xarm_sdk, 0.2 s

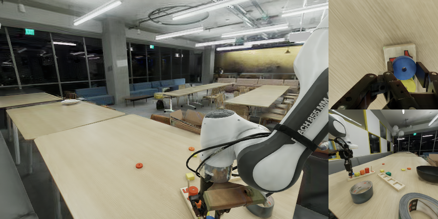R 375 185 46, 0 -1 -100, 60 80 0, 36. Camera 195 557 500, 69 -68 -25, -71 -71 -2
arm.set_servo_cartesian([374.6, 185.2, 45.5, -179.8, 0.3, 143.1])
arm.set_gripper_position(364)

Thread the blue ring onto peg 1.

arm.set_servo_cartesian([372.1, 186.3, 45.7, -179.9, 0.1, 143.5])
arm.set_gripper_position(0)
